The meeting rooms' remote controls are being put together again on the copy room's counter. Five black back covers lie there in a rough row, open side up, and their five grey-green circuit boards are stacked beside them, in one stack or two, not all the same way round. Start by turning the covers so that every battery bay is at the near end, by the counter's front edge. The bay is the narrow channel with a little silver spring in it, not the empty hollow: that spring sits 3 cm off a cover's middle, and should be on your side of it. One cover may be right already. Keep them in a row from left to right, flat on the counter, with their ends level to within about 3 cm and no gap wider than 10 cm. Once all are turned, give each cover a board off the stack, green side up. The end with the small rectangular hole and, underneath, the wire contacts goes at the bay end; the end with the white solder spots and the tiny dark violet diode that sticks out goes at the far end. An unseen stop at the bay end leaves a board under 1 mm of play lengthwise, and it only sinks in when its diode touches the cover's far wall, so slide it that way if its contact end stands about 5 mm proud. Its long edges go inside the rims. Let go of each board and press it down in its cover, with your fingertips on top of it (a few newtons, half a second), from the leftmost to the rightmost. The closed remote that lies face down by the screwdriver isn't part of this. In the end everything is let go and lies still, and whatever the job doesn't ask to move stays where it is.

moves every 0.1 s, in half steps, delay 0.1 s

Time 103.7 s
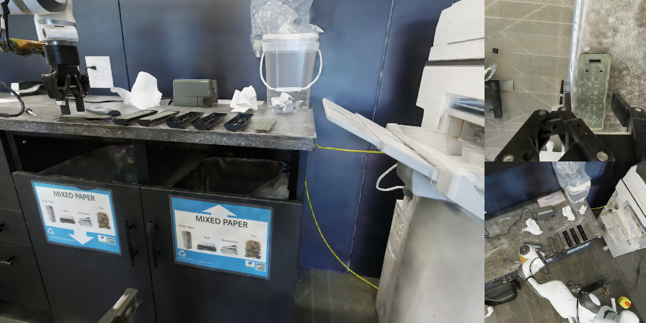C519 R383534441501600498515502599054e400443326

R497510507
R496506508504496502500
R496504508504496502500
R496504508504496502500
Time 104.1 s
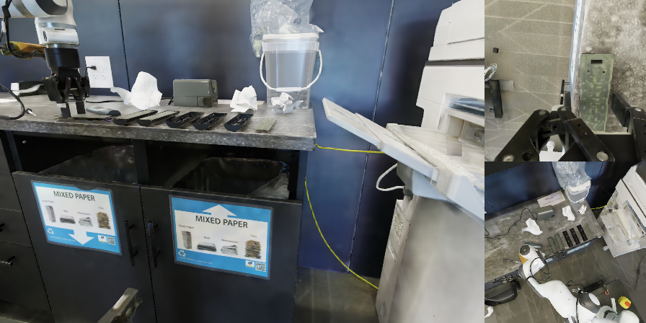C519 R383535441501600498515502599054e400443326

R496504508504496502500
R496504505
R497504502501496502460
R499504498501498502460
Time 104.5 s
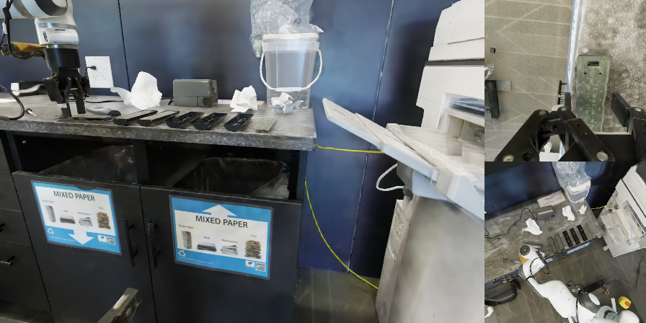C519 R382535442501600500514500599052e400443326

R500502497501500502460
R503500498498500501460
R504500495498500501464
R503500493498500501464
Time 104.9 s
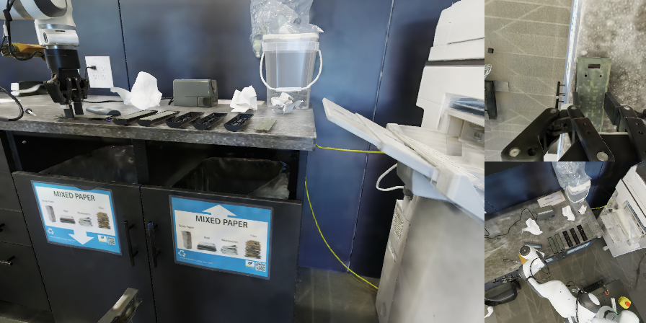C519 R382536443500600500513499599036e400444326

R501500494498500501464
R501500494
R501500494
R501500494
R501500494
R501480494
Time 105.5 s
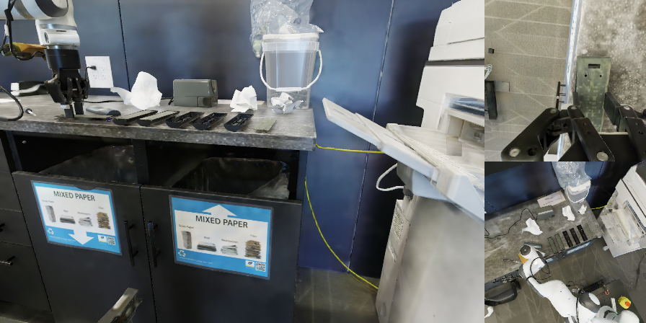C519 R382536442500600500513500599036e401443326

R500460497
R508446497500490500490
R516436496500480500490
R544444493499466498490
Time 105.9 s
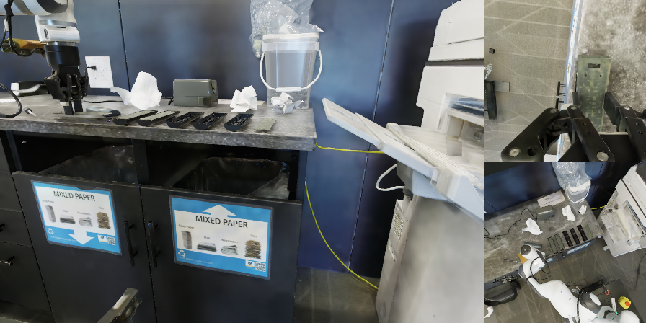C519 R382533442499600500511500599036e401441326

R568454488499456498490
R590470485498450497490
R600480485498450497490
R582484488500460497490
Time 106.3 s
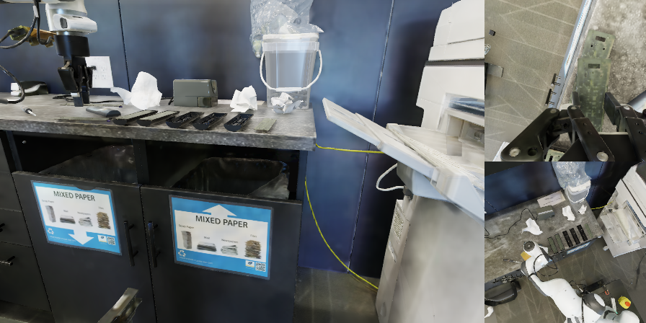C519 R391528441497600499489501599036e404436325

R582486490502462496490
R582486490502458496490
R571486493502464496490
R580486494503462498490
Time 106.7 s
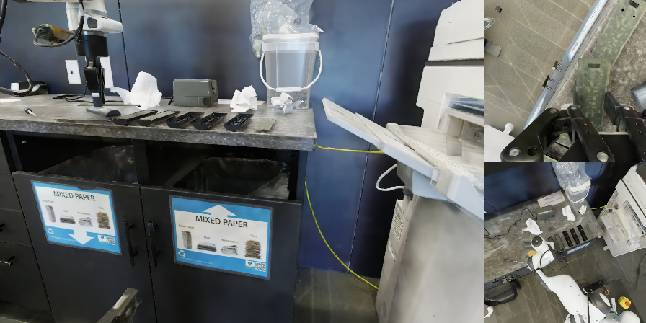C519 R403528439497600498469501595036e409432324

R588486496505460496490
R576486497504464495490
R583484495502462496490
R588484496502460496490
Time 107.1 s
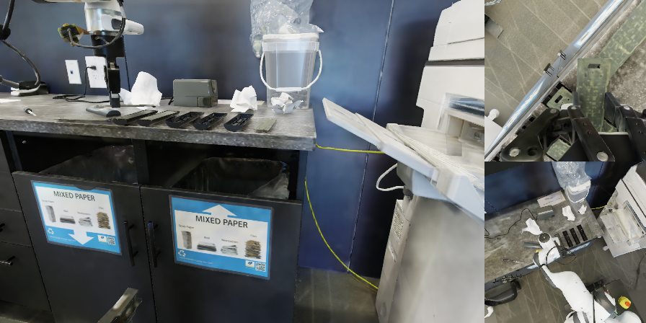C519 R415528438496600497451501587036e413428323

R578484498504466495490
R586484500504464495490
R592484498504460495490
R579484500502464496490e540484498
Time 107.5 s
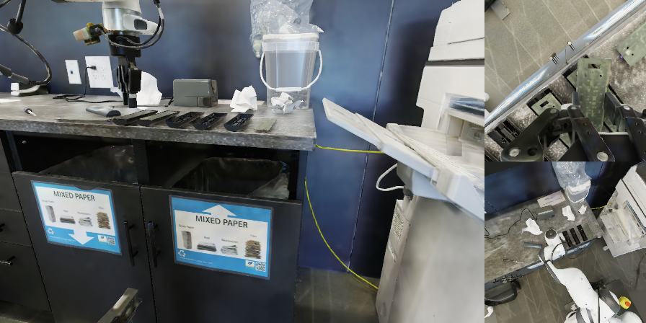C519 R426528436496600497435500576036e418426323

R588484499502464496490e545486497
R593484499502460496490
R583484502504466495490
R587488501504464495490
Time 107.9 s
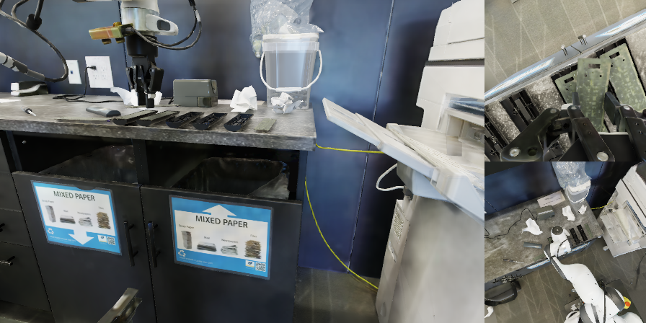C519 R437528435496600496421499562036e424425323

R584490501504464495490
R583492502503466493490
R564490503503478493490
R558492505503478493490
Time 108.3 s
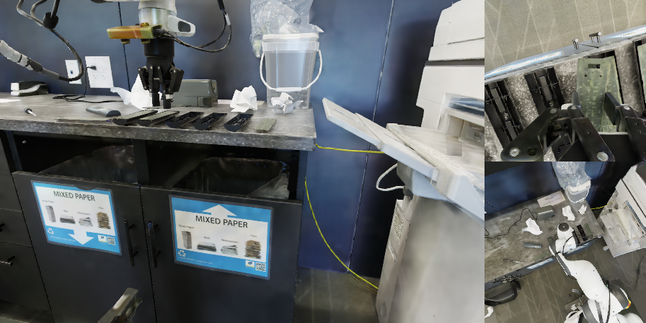C519 R447528434495600495412498547036e429424323

R551492505503478493490
R551494505503478493490
R551494505503482493490
R549492507503484493490
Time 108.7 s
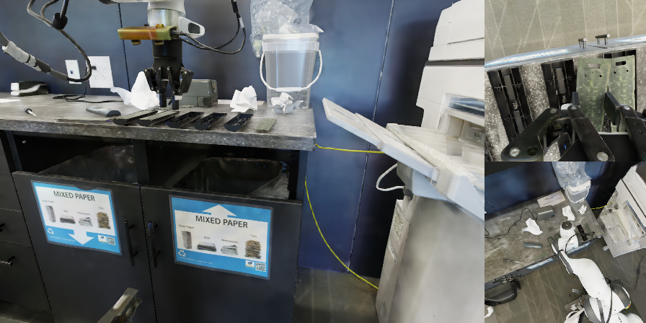C519 R452528433495600495407497537036e431424324

R545492507503486493490
R541494510503484493490
R541494510501482492490
R541494510501480492490
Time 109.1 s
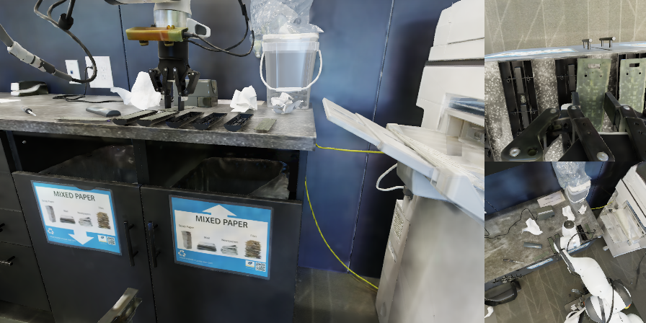C519 R455529432495600495405497530036e433424324

R537494510503486490490
R534494513503492490490
R529492513501496492490
R527492513503500493490
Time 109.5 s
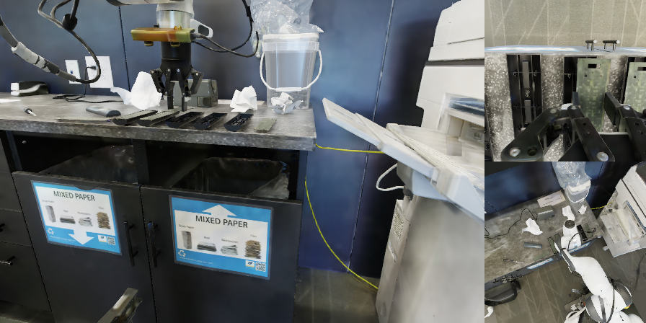C519 R457529432496600495402497521036e434424324

R527492513503500493490
R527492513501500492490
R523492511503500493490
R515494511
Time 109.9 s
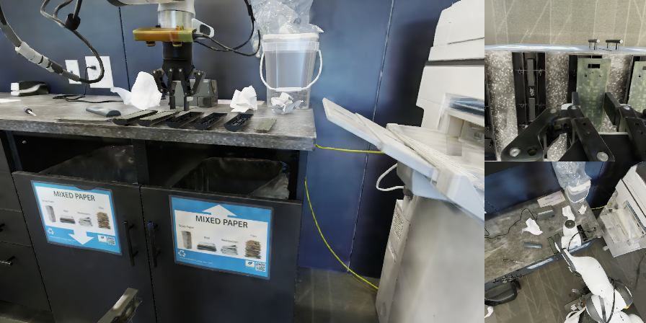C519 R459529432497600495402499520036e434425324

R507496510
R502498506
R501500504
hold
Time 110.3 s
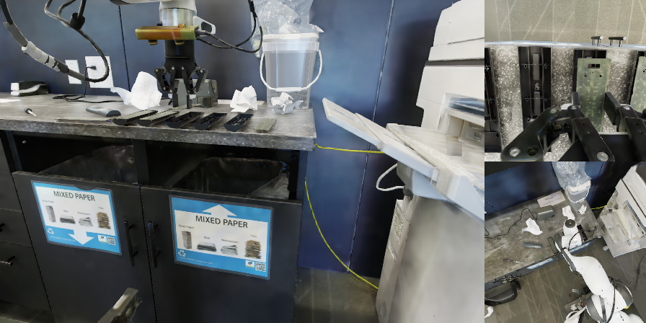C519 R460528433499600496402500520036e434425324

R500504500
R500504500
R500504500
hold
hold
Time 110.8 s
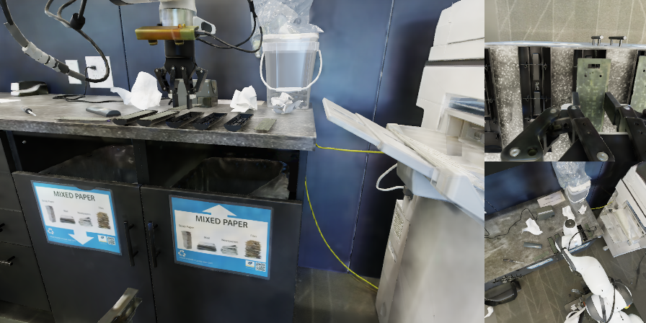C519 R460528434499600496402500521036e434425324

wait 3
R499510496
R498518494
R499524491
R497522492
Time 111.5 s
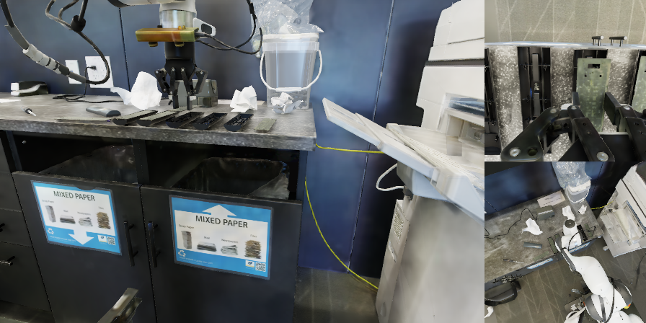C519 R460529434499600496402500521036e434425324

R497520492
R497520492
R494516492
R494514492
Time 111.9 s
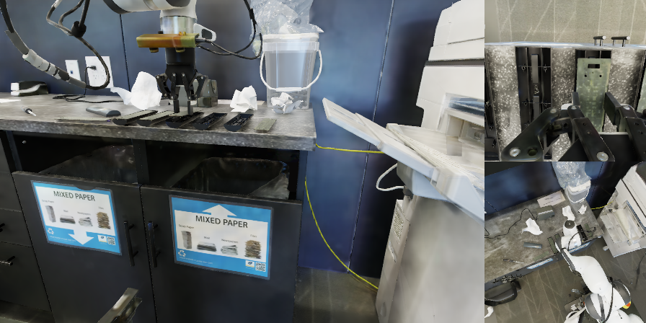C519 R461532434500600495402501521036e434427325

R494510492
R494508495
R495506496
R494504499
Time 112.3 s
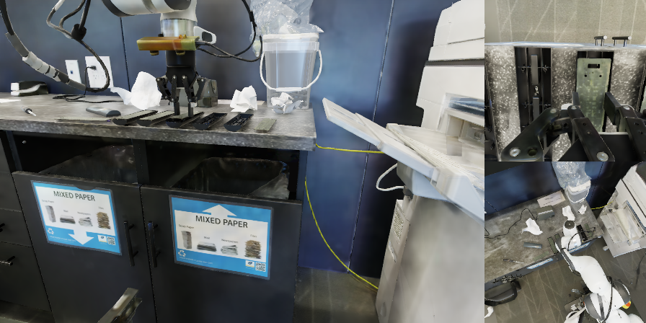C519 R461533434500600495402501521036e434427325

R494502502
R494502502
R494502502
R494502502
R494502502
R496502501
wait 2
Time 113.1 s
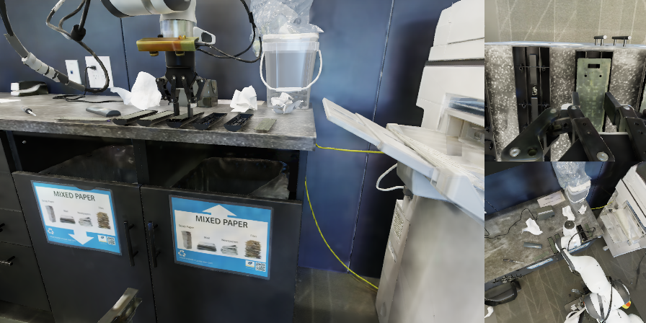C519 R460534434500600496402501521036e434427325

hold
R499500498501500502514
R499500498501500502511
R498500497501500502511
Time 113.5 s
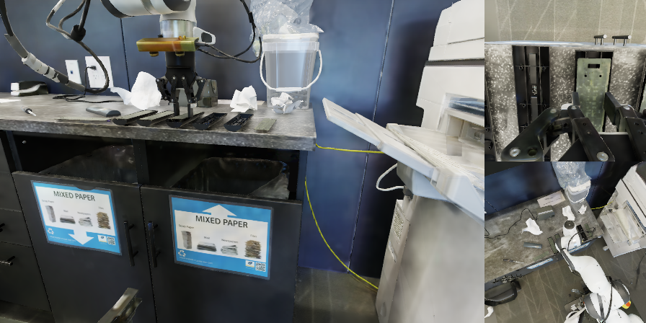C519 R460534434500600496402501521036e434427326

R498500497501500502505
R498500497
R499498496
R499498496
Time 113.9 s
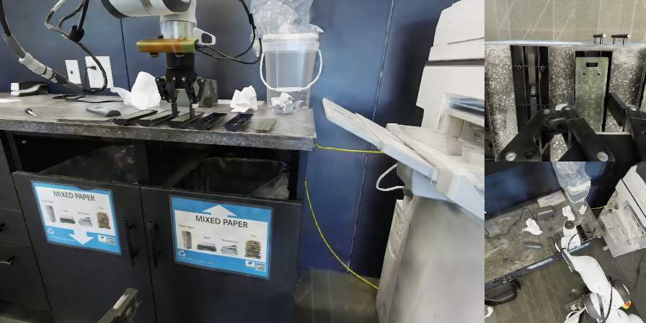C519 R460534434499600497402500521047e434427325

R498496497
R498496497
R498494497
R498494497
R500484500
R501476504502500499500
R503472510
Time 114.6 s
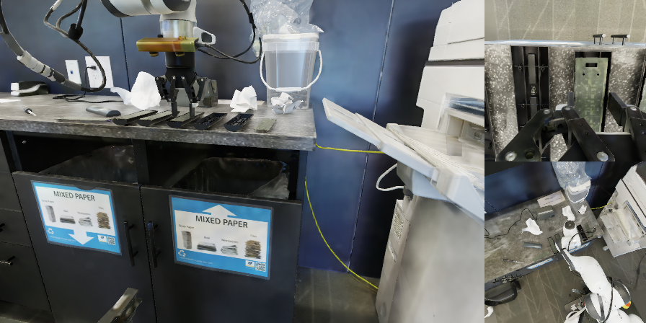C519 R460533434499600497402500521047e434427325

R503472515503500498500
R505484514503500498462
R505496514502500499462
R505512511500500497466
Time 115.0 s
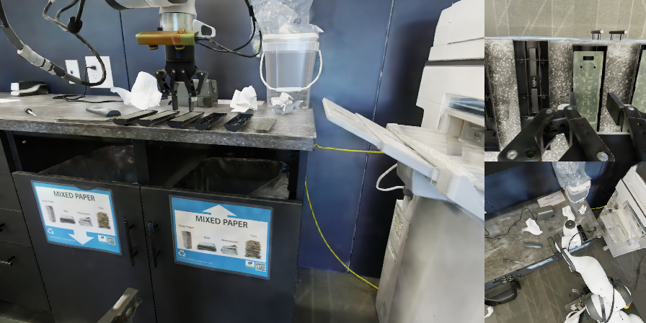C519 R460530436499600499402499521039e434425324

R505522511500500497475
R504524509500500497484
R504528509499500498493
R503530508
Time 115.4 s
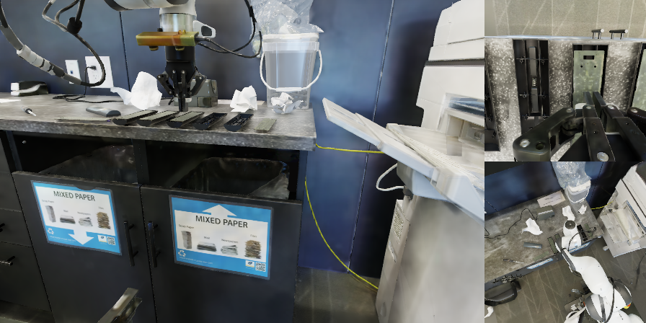C519 R460530436499600500402499521008e434425324

R503530508
R504530505
R504528502
R504526502
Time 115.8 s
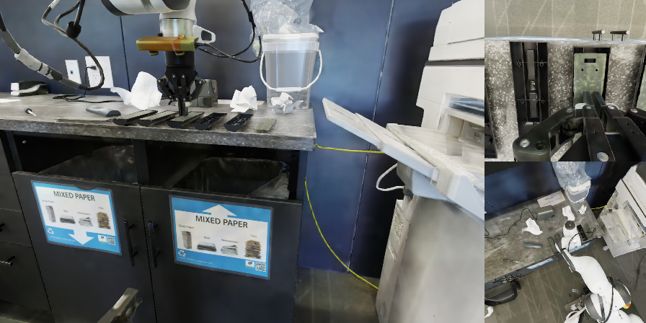C519 R460533435499600499402500521009e434426325

R502520503
R504516505
R504516505
R504516505
R504516505
R504516505
R504516505
R504516505
R504516505
R504516505
R504516505
R504516505
R504516505
R504516505
R504480505
R504444505
R494442505502510499500
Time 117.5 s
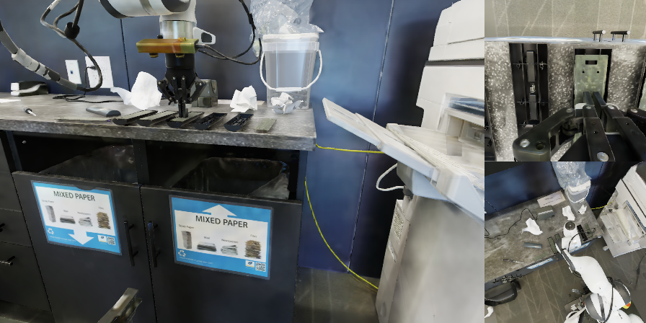C519 R460534435499600499402500521009e434426325

R485442503499522498500
R460452499497538500500
R437464498496548498500
R418474500496552498540
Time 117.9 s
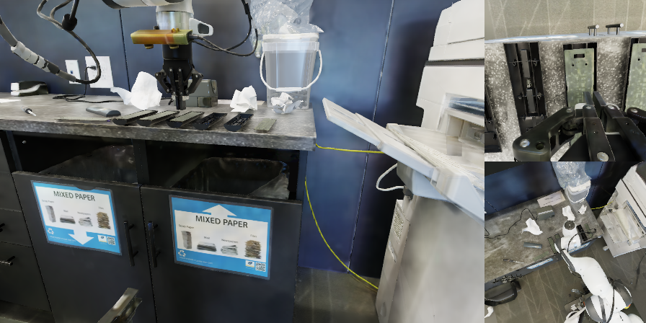C519 R457529437499600501405499531009e432424324

R407478501494554499540
R426480497494544499540
R429480497494544499533
R430482499496546498525
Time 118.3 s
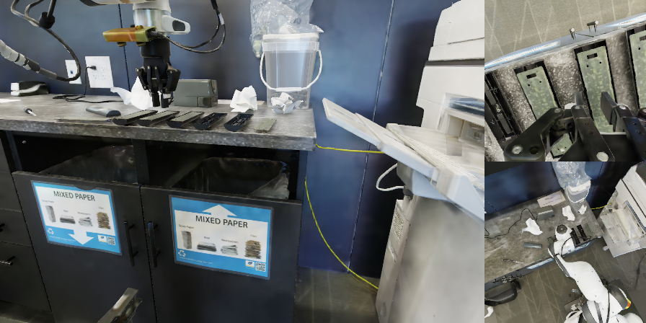C519 R443528438499600501414498551033e427424323

R443482499496540498516
R434484501496542498508
R425486502496546498500
R438486503495540496500
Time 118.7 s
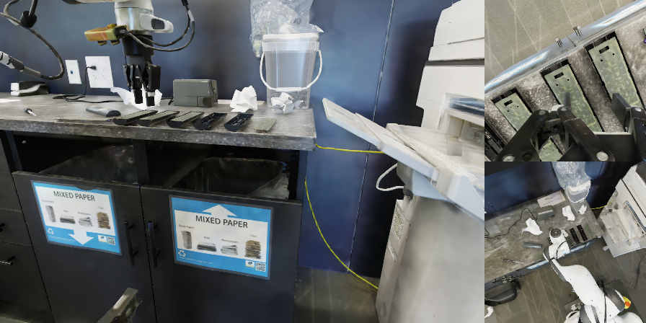C519 R434527438499600502424498565054e423424323

R430488506495542496500
R425488509495546496500
R438490510496540498500
R432490512495542496500
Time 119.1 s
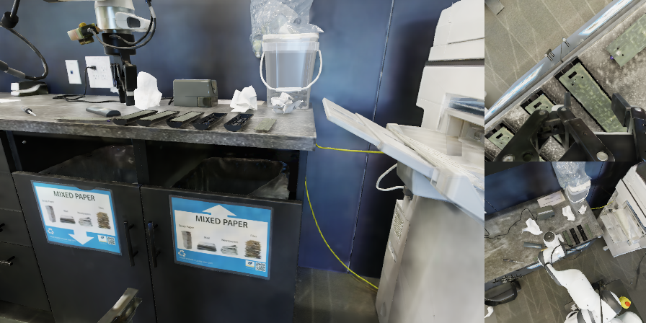C519 R422527438498600501439498579054e418425322

R428490513495546496500
R438488513495540496500
R429488514496542495500
R423490513496544495500
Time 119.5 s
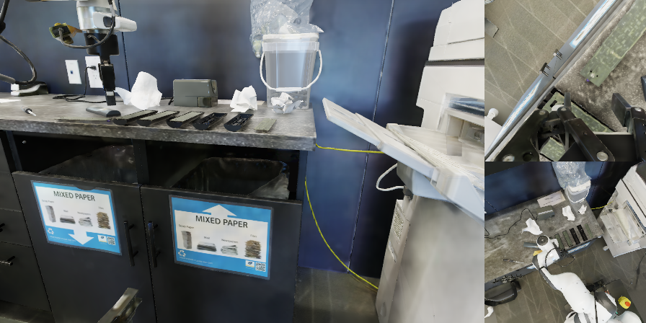C519 R409527439498600501457498590054e413427322

R435490512496540495500
R429496514496540495500
R431500513496542495500
R436504514496540495500
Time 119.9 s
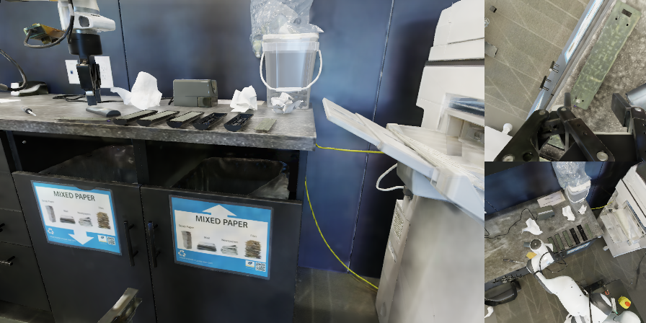C519 R398527440498600501475499597054e408430323

R442508512496536495500
R452510512496534495500e486542518
R461508511496530495500
R470506509498526497500
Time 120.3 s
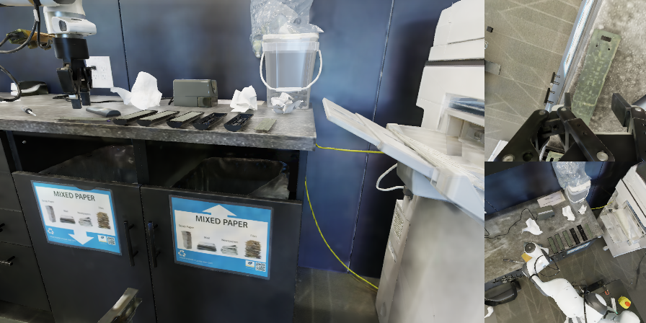C519 R389530441498600501492499600054e405434324

R476502508498522497500
R482498506496518495500
R481498504496518498500
R481500504496520498500
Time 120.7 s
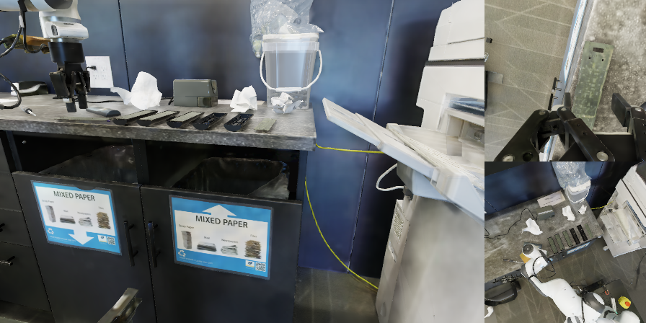C519 R385532441499600501501499600054e404437325

R480502502496522498500
R480502502496520498500
R483498500496516498500
R487494499496510498500
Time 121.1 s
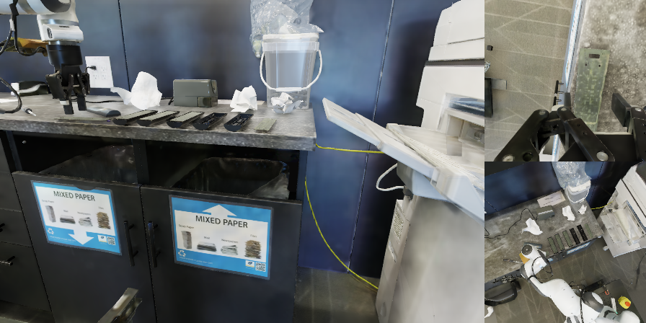C519 R384533442499600501509499600054e403439326

R490490500496508498500
R493488500496506498500
R493488500496506498500
R494490499496504498500
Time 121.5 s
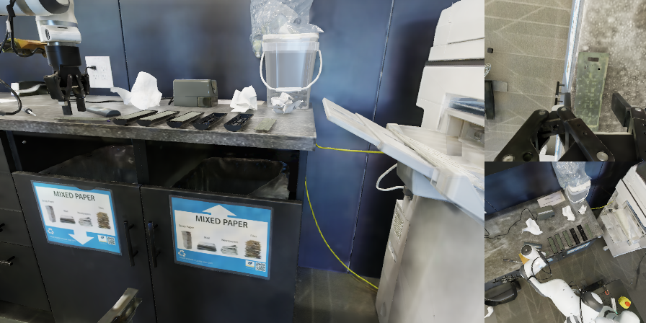C519 R383534442499600501511499599054e403440326

R497492502
R500496503
R502498503
hold
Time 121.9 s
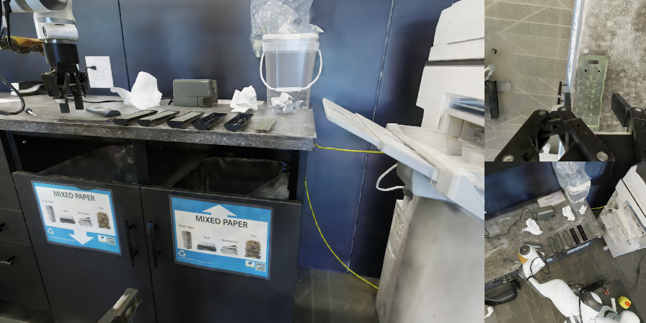C519 R382532442499600500513500599054e403441326

hold
hold
hold
hold
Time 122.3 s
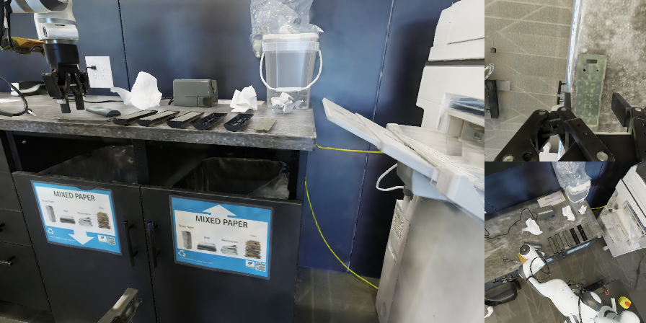C519 R382533442500600500513500599054e403442327

R502510499500502500500
R500522500
R500528500
R500530500
R500524503
R499516506
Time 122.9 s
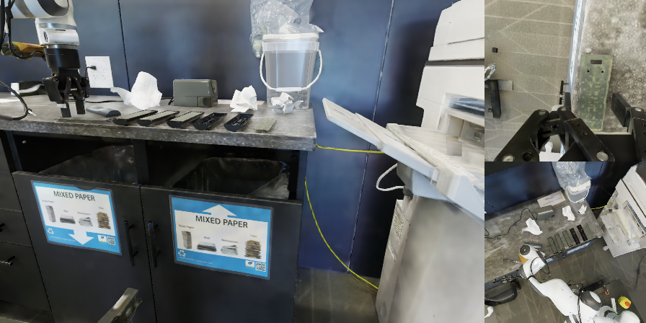C519 R382535441500600498514502599054e402443327

R497508507
R496504508
R496502508
R496502508
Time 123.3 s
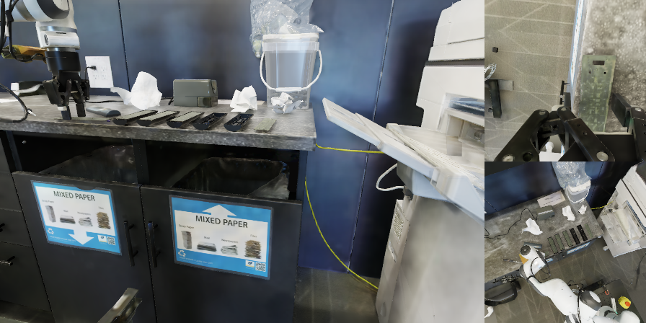C519 R383537441501600498514502599054e402443327

R497502507
R498504501
R499504498501502502460
R499502498500502500460
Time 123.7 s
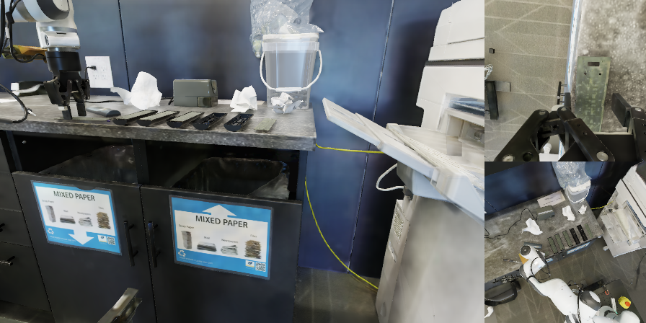C519 R382537442500600500514500599054e402444327

R499502496500502500460
R499500496498500501460
R499500496498500501464
R499500496498500501464
